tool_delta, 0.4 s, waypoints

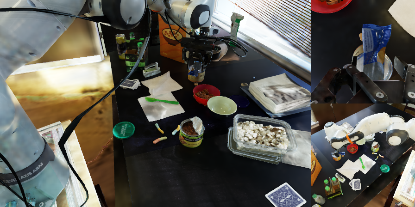R 184 478 839, -2 100 -1, -92 -1 39, 70. Camera 553, -2 64 77, 100 3 0

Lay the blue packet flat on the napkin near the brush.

R497496502501498503501
